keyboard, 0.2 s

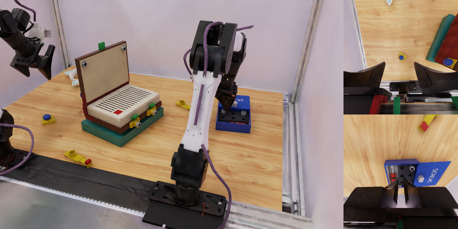R 196 546 956, -21 97 15, 19 -11 98, 14. L -484 438 1008, 18 82 55, 95 0 -31, 89. Camera 623, 0 52 86, 100 0 0

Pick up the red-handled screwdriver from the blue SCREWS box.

R> f5 w1
